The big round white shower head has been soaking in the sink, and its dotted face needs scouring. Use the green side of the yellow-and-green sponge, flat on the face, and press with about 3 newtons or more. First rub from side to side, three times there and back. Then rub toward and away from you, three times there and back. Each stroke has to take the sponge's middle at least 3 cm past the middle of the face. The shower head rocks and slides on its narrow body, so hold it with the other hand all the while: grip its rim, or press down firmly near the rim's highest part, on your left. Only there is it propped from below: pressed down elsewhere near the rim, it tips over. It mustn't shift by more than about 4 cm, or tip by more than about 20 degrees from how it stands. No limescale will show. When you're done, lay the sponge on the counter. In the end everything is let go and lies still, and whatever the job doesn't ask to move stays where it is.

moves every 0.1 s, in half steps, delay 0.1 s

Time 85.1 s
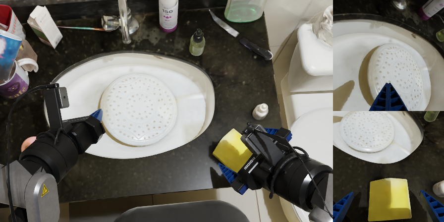C574 R538732292452574546569500572100e616673213 L462737315535564568587451502000e437721211

hold
hold
hold
hold
hold
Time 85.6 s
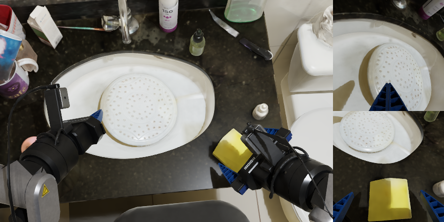C574 R538732292452574546569500572100e616673213 L462737315535564568587451501000e437721211

hold
hold
hold
hold
hold
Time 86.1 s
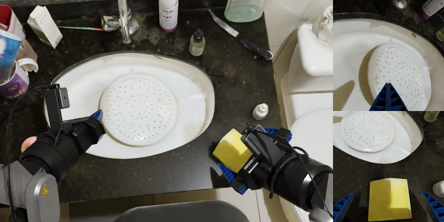C574 R538732292452574546569500572100e616673213 L462737315535564568587451501000e437721211

done
